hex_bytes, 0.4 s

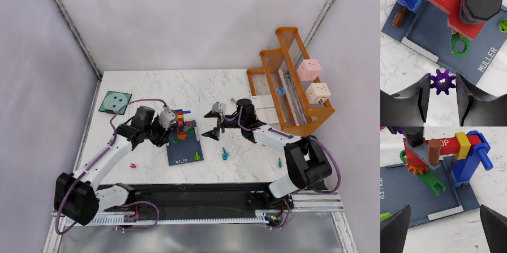R 59 804 471, -96 23 15, 13 -13 98, 85. L -121 821 418, 51 75 42, 65 -2 -76, 30. Camera 953, -1 87 50, 100 1 0

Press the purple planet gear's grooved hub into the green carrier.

8008008008008008000158258838D38048047FCFFF
